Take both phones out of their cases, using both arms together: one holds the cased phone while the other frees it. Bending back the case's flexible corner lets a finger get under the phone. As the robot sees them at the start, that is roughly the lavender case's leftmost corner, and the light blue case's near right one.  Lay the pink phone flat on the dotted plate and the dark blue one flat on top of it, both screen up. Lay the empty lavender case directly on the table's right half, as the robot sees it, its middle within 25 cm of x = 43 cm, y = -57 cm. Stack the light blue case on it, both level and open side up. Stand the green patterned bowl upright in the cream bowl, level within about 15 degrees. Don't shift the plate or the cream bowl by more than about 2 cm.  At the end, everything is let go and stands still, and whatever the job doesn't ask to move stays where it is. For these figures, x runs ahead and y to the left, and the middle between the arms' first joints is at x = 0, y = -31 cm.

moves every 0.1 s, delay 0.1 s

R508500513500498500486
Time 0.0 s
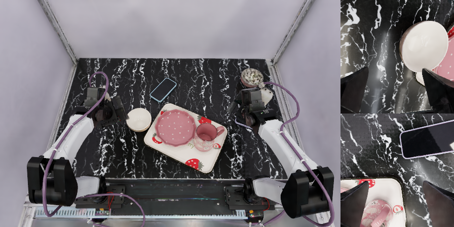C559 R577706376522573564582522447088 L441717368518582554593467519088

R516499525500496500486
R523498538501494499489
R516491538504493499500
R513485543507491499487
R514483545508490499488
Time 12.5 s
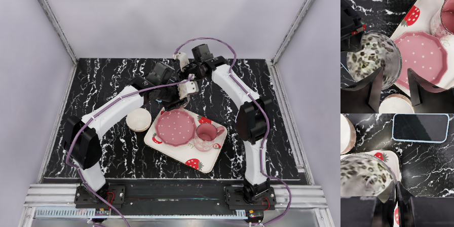C559 R510702406435572525552518583004 L508694385565572524515518403040

R498501499 L501497500
hold
hold
hold
hold
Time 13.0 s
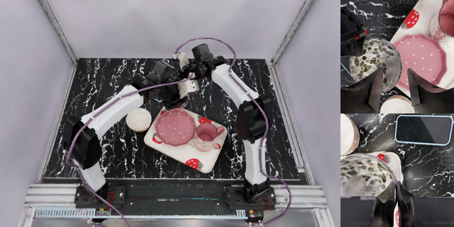C559 R509702406433571523550521584004 L508693385567571523515518403040

hold
L502505500
L504511500501500501500
L507516501
L509522501501500502500
L506528501
L504534500500499503500
L500534501500498503500
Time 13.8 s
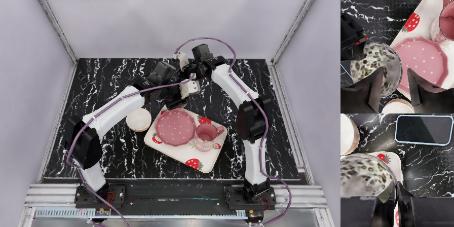C559 R509702406433571523550521584004 L510694385568570523514519403040

L500529502500498503500
L500524502501498502500
L501521502
L500524501500498503500
L499523501500498503500
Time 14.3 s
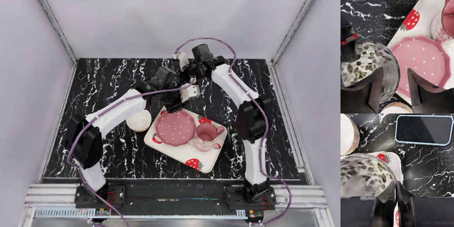C559 R509702406433571523550521584004 L511699385567570523514519403040

L499522501500498503500
L498522500499498503500
L498520500499498503500
L498519500499498503500
L498518500499498503500
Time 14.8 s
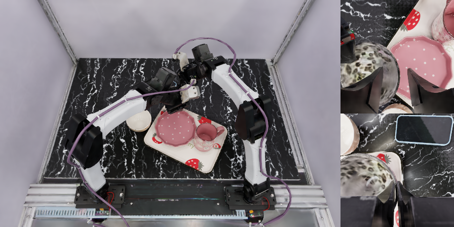C559 R509702406433571523550521584004 L511700385568570524514520403040

L498519499499498503500
L498517499499499503500
L499510499
L500502501
L501498501
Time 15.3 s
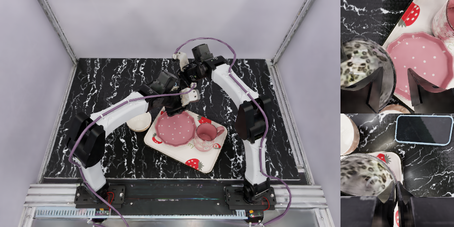C559 R509702406433571523550521584004 L510705385565572524514519403040

L501498500
L500498499
hold
hold
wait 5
L499499499500500500460
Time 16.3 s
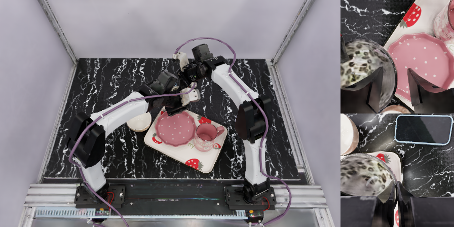C559 R509702406433571523551520584004 L510705385565572524514520403040

L500499499500500500460
L500499499500500500474
L500498500500500499494
L500498500500500500494
L500498500500500500494
R500500500500500500537 L500498500
R500500500500500500537 L500498500
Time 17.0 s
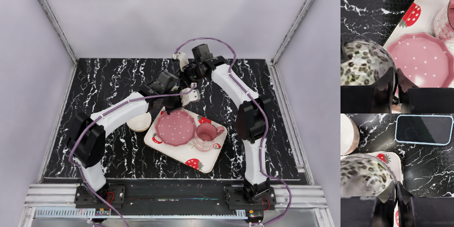C559 R509702406433571523550521584006 L510706385565572524514520403007

R500500500500500500532 L500498500
L502496502
L502495503
L502495503
L502495503
R501481500 L502495503
R501462500 L502495503
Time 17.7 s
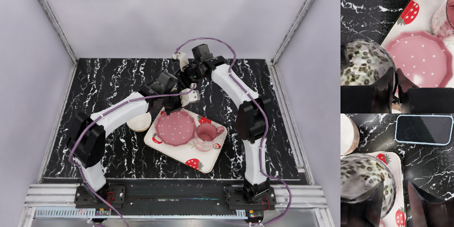C559 R509702405433571523551521584040 L510706384564573523514518403007

R521463496502499499511 L502495503
R541476492503499499511 L502495503
R564511482499498496519 L495495499502489498494
R575523479499497496512 L487494494502478498494
R573522481503495498516 L480495490502468499494
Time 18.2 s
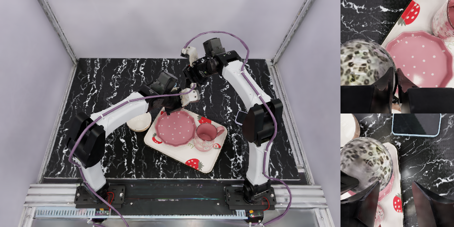C559 R522694403435571526552518583057 L509706384564573525517519403007

R568519482506493499509 L475495488501462499494
R564518484508492500512 L474497492502458499494
R563518487509491501507 L471502494501456500494
R559519488509491501509 L467507494501454501494
R555520487508491501505 L465508494501454501494
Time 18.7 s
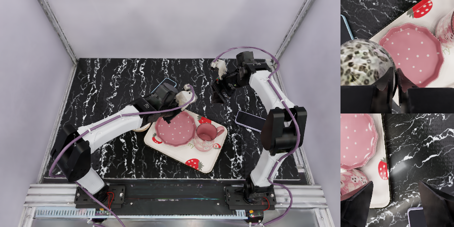C559 R551703395438574526553515584075 L502703376551571548552519417007

R549521485507491501508 L462511492500453501494
R546520484507491501506 L459512490500453502494
R545520482506491501508 L456515489500453503494
R545521481505492502505 L454517487500453505494
R544522480504492502500 L452519486500452506494
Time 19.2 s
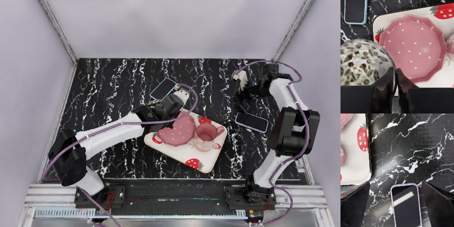C559 R574712391439573530550507586086 L494704369526570566585516450007

R543524480503492502500 L452519485500452507494
R542527479502492503500 L453519486500452507494
R542532478500492503500 L454516487501453508494
R541536477499492504500 L462510491502465508494
R540536476499493504500 L468505495503476509494
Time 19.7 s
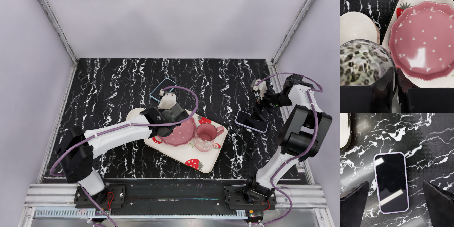C559 R596718386441573534548498588087 L485710361493574567599513496007

R523526482499493505500 L474501498503487510494
R508516488499494505500 L479500500503492510494
R495508493498494505500 L482500501503495511494
R490505496497496506500 L483500501503496511494
R491505496496497506500 L484500501503497511494
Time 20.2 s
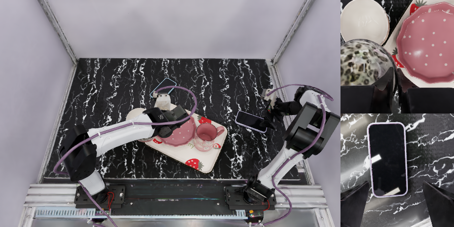C559 R606724381440573533544496590087 L482710359484573566599513510007

R491505496496498506500 L486500501502498509494
R492505497497498505500 L490498501501499506494
R493502498498499504500 L494498501501500504494
R495499500 L497498501
R498498501
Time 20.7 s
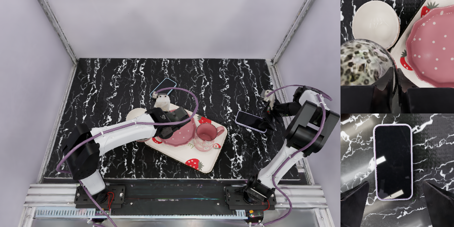C559 R605726380437571529542500591087 L478710359477570567597521512007

hold
hold
hold
hold
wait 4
L502501499
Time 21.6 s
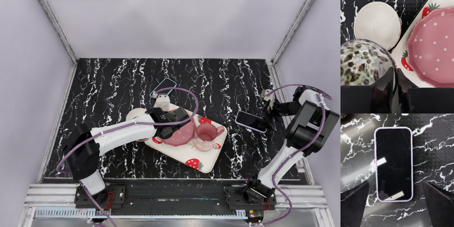C559 R604725380436571529542501591087 L478710359476570567597521512007

L502501500
L501501500
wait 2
L502501499
hold
R499506500 L497501514500502498494
R498511500 L493501529500503497494
R498512499 L493501531500504497494
R495516497 L489501536500505497494
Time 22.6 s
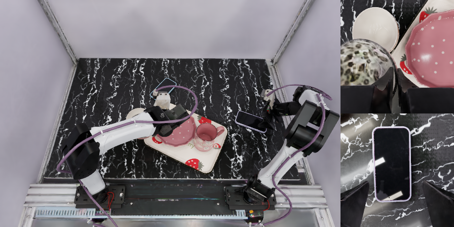C559 R604726381436571530542499591087 L478709364478570568597520511007

R494518496 L490502536499507498494
R494516496 L494504529499507498494
R495521497 L493512529499507497494
R496524498 L496519524499507497494
R496522498 L499522518499506498494
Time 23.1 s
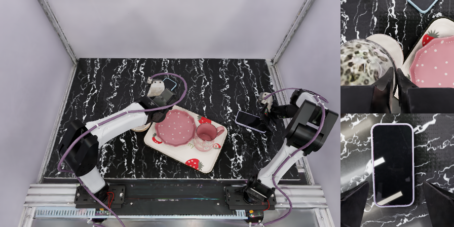C559 R604731381436571530542499591087 L473709377481569570598518508007

R496517497 L500525511498504498494
R497511498 L502525506499504498494
R497508498 L502525503499503497494
R496508497 L500523502
R495507496 L500519503
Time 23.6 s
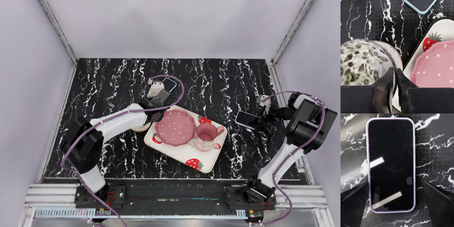C559 R604736381436571531542498591087 L472716380484570569598519503007

R495506496 L501517502
R495505495 L500516501
R495504495 L500516500
R495504495 L499516500
R496503496 L499514500
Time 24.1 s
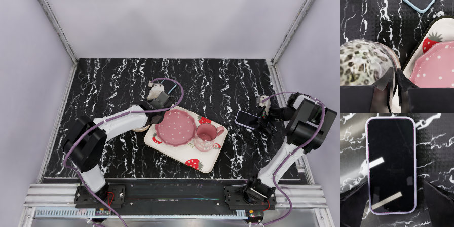C559 R604737381436571530542499591087 L473720381485570570598518503007

R498502498 L499513500
L499510500
L499509499
L498508499
L498508499
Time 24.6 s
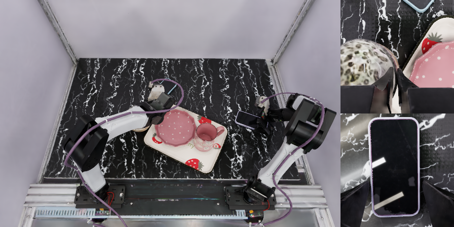C559 R603737380436571530542500591087 L473722381485570570598518503007

L498508498
L498507498
L500504499
hold
hold
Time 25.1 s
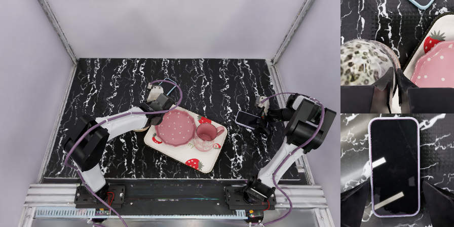C559 R603737380436571530542500591087 L472724381486571569598517503007

hold
hold
hold
hold
R500500500500499500460 L500499500500500500516
R500500500500499500460 L500499500500500500516
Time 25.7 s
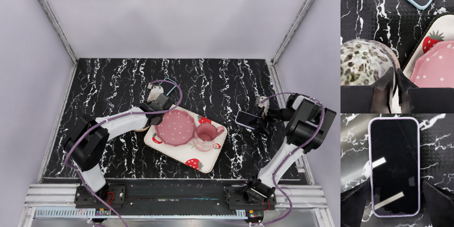C559 R603737380436571530542500591082 L473724381486571569599516503007

R500500499500499500460 L500499500500500500515
R500500499500499500460
R500500499500500500460
R500500499500500500460
hold
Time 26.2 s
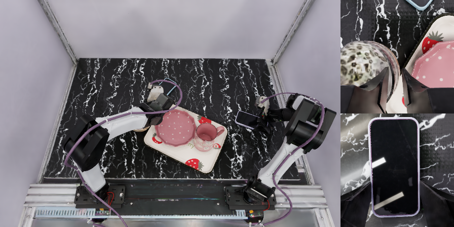C559 R603737380436571530542500591075 L473724381487571570599516503022

R500483499 L499483499
R500465499 L499467499
R490450501499500501490 L500450500500500499500
R482437507 L503436503501500496500
R463435513503501501490 L505439503497500486495
R445439516502503503490 L505449503492500478495
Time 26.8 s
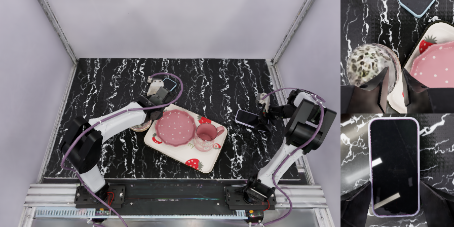C559 R600730380435571526541504591075 L474712382488570570599514502021

R434448517500505506490 L506465502488500470491
R430454518499507508490 L510473501486501465494
R430459520500509509490 L518477499486502461494
R430460522501509510490 L524476500487503458500
R429460524503509510490 L528473502488502456500
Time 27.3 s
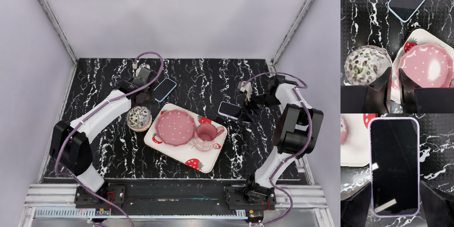C559 R576718383434572521540511591075 L474703385511578561598482505011

R428459527504509511490 L529471503489502455500
R427461528505509511490 L531469506490502454500
R427461529505509511490 L532468508491502454500
R427461531506509511490 L531471508491503453500
R427461533506510511490 L530477507490503454500
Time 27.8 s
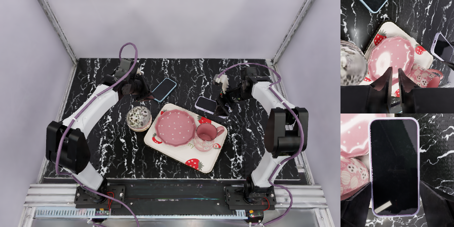C559 R549714387430569519543520588075 L481698387546573551580441512010

R428461538507510510490 L529485505489504454500
R427463541508510510490 L529487506488504455500
R448469537508509509490 L531491508490504460500
R470472531509508507490 L532492511492504465500
R489472527509507506490 L532494511496504474500
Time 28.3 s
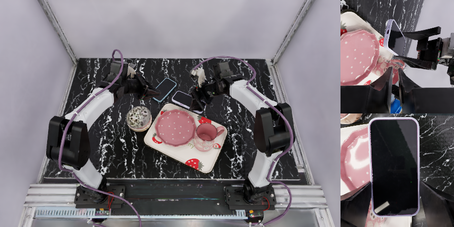C559 R524710391427565519546526585075 L490697389575550544545414523010

R496471527511506505490 L530496511498504482500
R496471526512504505490 L528498508500503488500
R496472525512503505490 L528502506500503492500
R496474523512502505490 L522500503500503494500
R497479518510502504490 L515499502500503496500
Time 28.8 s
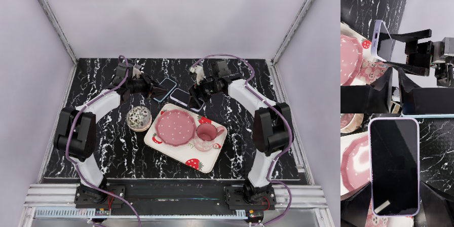C559 R522708394427564523549526583075 L498698394582539542530408525010

R498486511507501503490 L508497502501502497500
R498490504505500502490 L507494501501502497500
R499492501503499501490 L507494501501502497500
R499494499 L506495501501502497500
R500495498 L506495501501502497500
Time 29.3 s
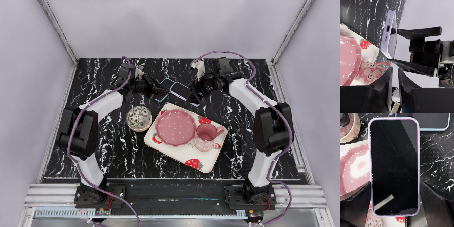C559 R522705398426560529550522584075 L500699394582538542530408526010

R500495498 L505496500
R500495498 L504495500
R500496498 L503495499
R500499498 L502496500
L501497500
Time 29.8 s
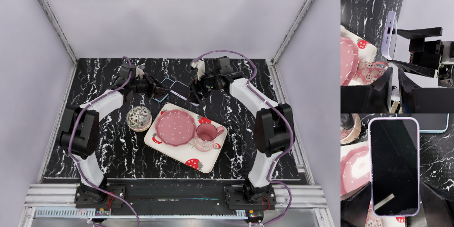C559 R522703398425560529550521584075 L501698394584536541528407525010

R500501498
R500501498
R500501498
hold
hold
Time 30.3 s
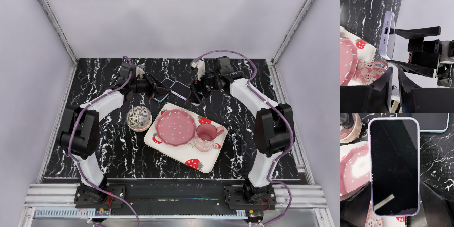C559 R522703398425560529550521584075 L501698394584535540528407524010

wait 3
L503503502
L506504504
L508505505
L506506506
L505507507
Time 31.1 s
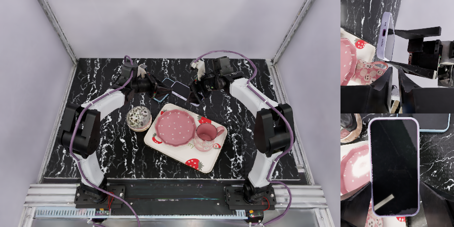C559 R522703398425560528549521585075 L503698394585536539528407524010

L505506508
L505504508
L505504507
L503503507
L501503508
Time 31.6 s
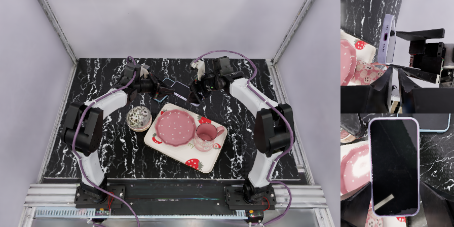C559 R522703398425560528549521585075 L505700395585536538528407525010

L500503507501497501500
L499502506
L499502506
L499502505
L500502505
